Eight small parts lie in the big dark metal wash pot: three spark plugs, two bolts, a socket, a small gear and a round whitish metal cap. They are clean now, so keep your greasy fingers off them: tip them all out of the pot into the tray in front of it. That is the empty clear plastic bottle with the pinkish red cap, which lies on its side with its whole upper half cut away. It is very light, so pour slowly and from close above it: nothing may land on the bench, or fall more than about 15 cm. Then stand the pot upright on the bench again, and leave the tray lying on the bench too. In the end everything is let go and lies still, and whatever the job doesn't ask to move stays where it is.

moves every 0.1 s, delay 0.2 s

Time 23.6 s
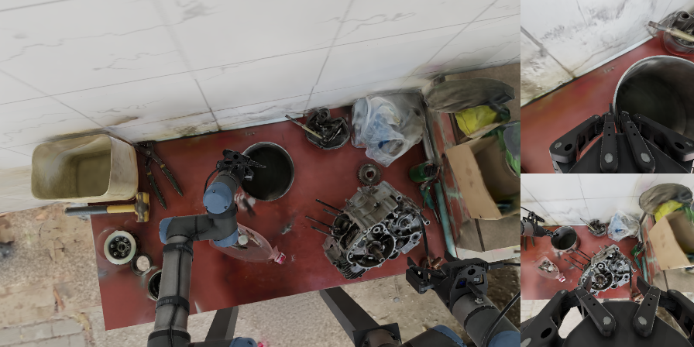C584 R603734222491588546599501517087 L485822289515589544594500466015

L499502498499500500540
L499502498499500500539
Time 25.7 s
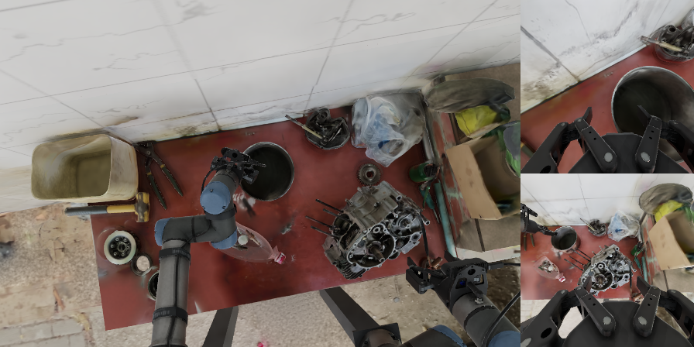C584 R603734222491588546599501517087 L484811289515589543594500466087

L390399449501487500500
L428432461500491500500
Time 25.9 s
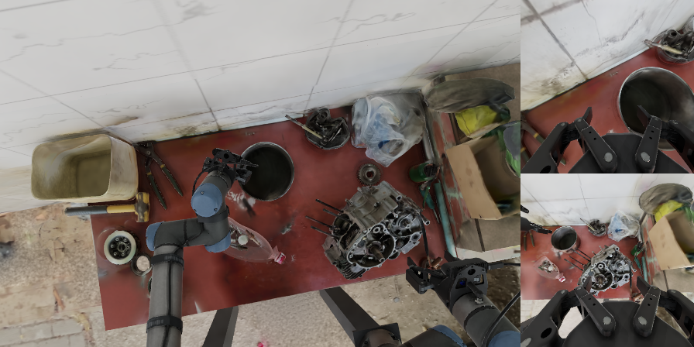C584 R603734222491588546599501517087 L474802286514589544595500470087

L436438454500492499500
L445445449500492499500
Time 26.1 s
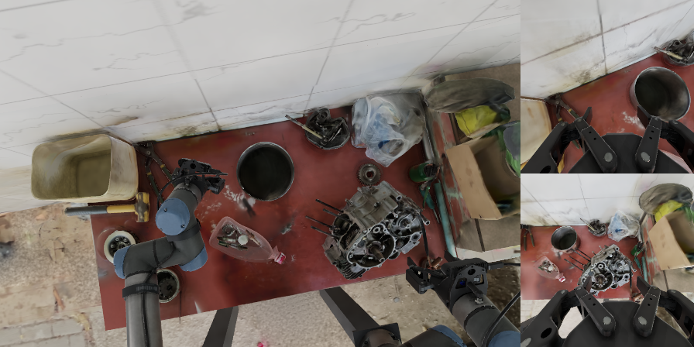C584 R603734222491588546599501517087 L455783277510589545598500478087

L445444447501492500500
L478477475500496500500
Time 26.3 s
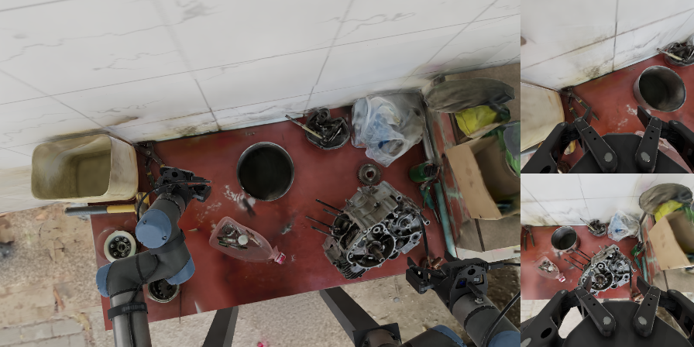C584 R603734222491588546599501517087 L445774269509589545598500482087

L495497494
L500502499
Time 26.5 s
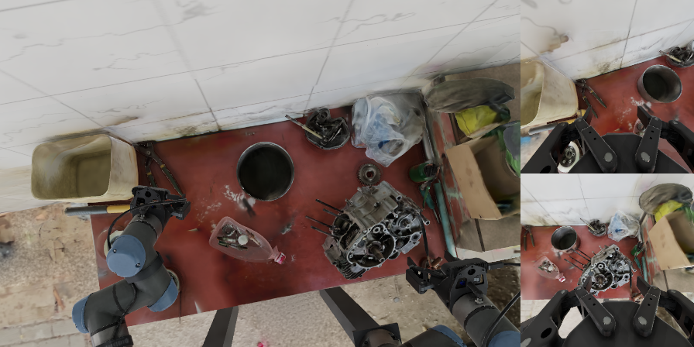C584 R603734222491588546599501517087 L437764260506588547599500487087

L500502500
L500502500
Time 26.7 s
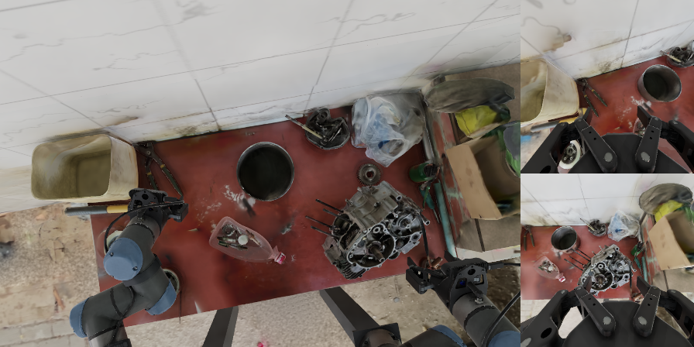C584 R603734222491588546599501517087 L436763259506588547599500488087

hold
hold
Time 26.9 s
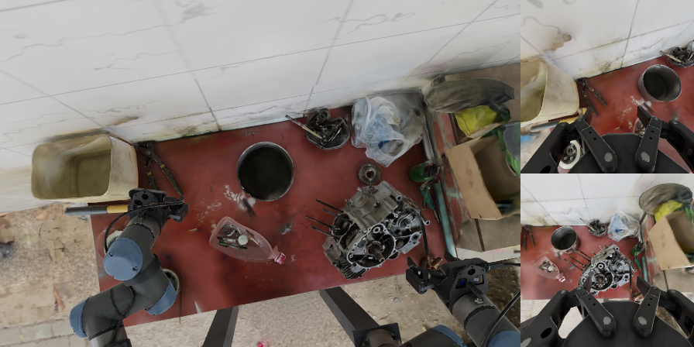C584 R603734222491588546599501517087 L436763259506588546599500488087

hold
hold
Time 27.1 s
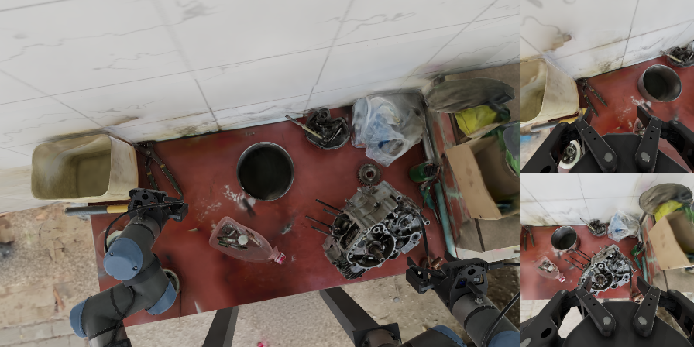C584 R603734222491588546599501517087 L436763259506588546599500488087

hold
hold
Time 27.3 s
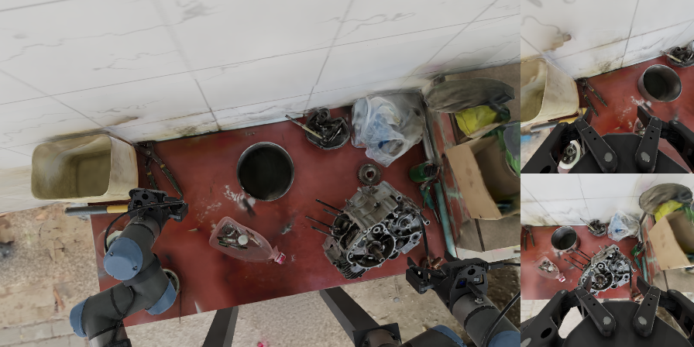C584 R603734222491588546599501517087 L436763259506588546599500488087

hold
hold
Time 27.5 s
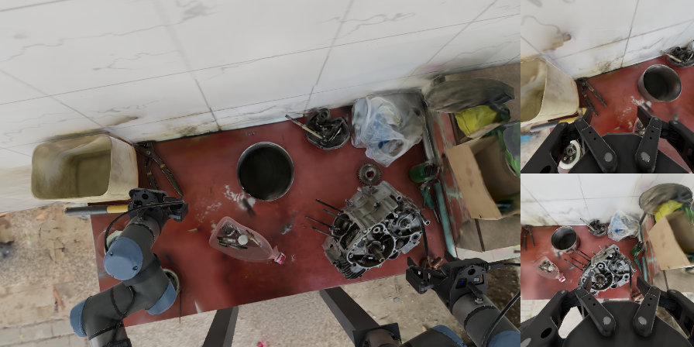C584 R603734222491588546599501517087 L436764259506588546599499488087

hold
hold
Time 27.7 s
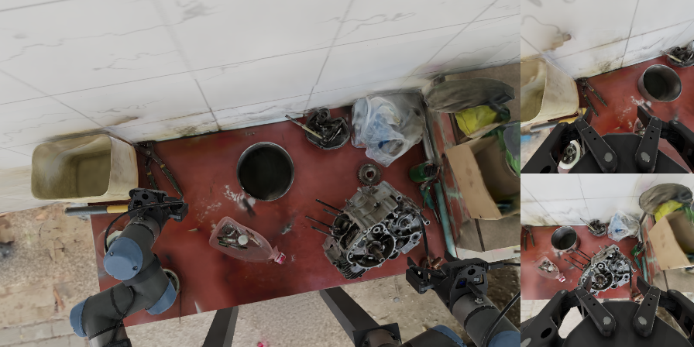C584 R603734222491588546599501517087 L436764259506588546599499488087

hold
hold
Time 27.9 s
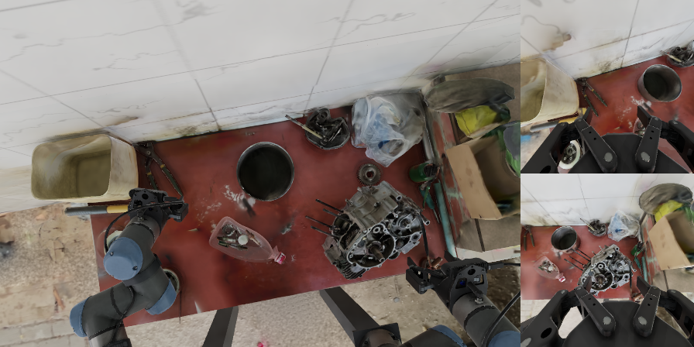C584 R603734222491588546599501517087 L436764259506588546599499488087

done
